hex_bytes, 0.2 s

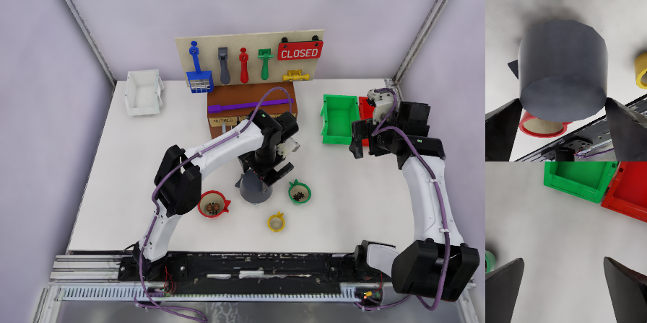R 330 755 476, -18 70 69, 97 0 25, 84. L 19 854 417, 4 100 2, 64 -1 -77, 84. Camera 957, -2 87 49, 100 3 0

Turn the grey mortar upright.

80080080080080080000E7FE7FF6DD7F781D7EA341
